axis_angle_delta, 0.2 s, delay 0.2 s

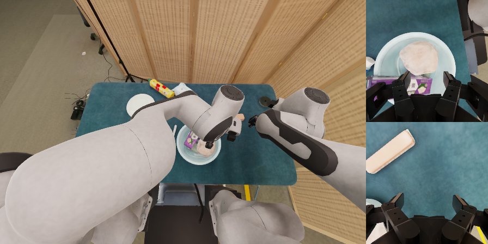R 378 -394 184, -1 0 -100, -45 -89 0, 84. L 306 -128 210, -17 3 -98, -95 25 17, 58. Camera 142 -12 846, 37 3 -93, 5 -100 -1

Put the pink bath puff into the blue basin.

done
